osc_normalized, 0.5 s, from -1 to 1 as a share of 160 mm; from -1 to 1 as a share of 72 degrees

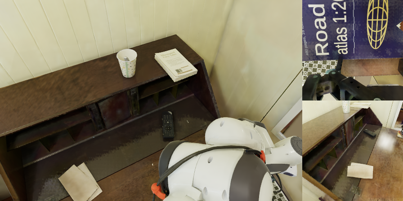R 227 -556 -12, 12 -1 -99, 99 -1 12, 89. Camera 148 -2 897, 57 -28 -77, -44 -90 0

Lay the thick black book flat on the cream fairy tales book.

[-0.061, -0.049, -0.068, 0.012, -0.011, 0.018, -1.00]
